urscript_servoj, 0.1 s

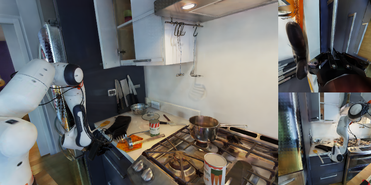R joints 24 48 8 -124 -130 127 77, 525 198 -83, 79 -21 -58, -57 14 -81, 14. Camera -8 -572 552, 75 62 -24, 62 -78 -8
servoj([0.4126, 0.8306, 0.1361, -2.1654, -2.2767, 2.2120, 1.3523])
rq_move(214)

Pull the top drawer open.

servoj([0.4255, 0.7628, 0.1821, -2.2709, -2.2142, 2.2625, 1.3564])
rq_move(255)
